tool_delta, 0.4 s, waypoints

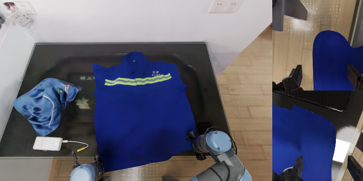R 308 868 51, 0 100 0, 29 0 -96, 70. L -182 869 -63, 0 100 0, -16 0 99, 70. Camera 920, 0 91 42, 100 0 0

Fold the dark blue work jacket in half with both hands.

R498510521500499499490 L501487519500500500490
